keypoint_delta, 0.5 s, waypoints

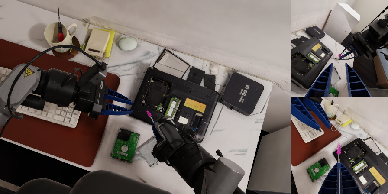R 31 993 152, -46 64 61, 80 0 60, 1. L -48 943 194, 93 31 -21, 0 -56 -83, 28. Camera 1177, 0 97 23, 100 0 0

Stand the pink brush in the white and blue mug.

R500500500504500503497500498 L551519486500497497500502504
